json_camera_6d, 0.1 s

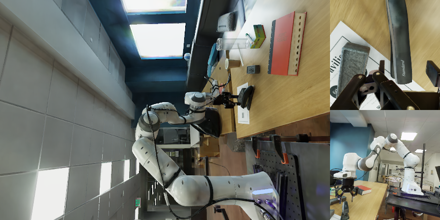R 478 -63 1207, 100 4 -7, -7 70 -71, 66. Camera 499, -100 1 5
{"arm": {"position": [0.478, -0.063, 1.207], "rotation": [-0.021, -0.714, -0.700, -0.072, 0.700, -0.711], "gripper": 0.066}}

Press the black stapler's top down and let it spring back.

{"arm": {"position": [0.463, -0.057, 1.216], "rotation": [-0.045, -0.772, -0.635, -0.031, 0.636, -0.771], "gripper": 0.066}}
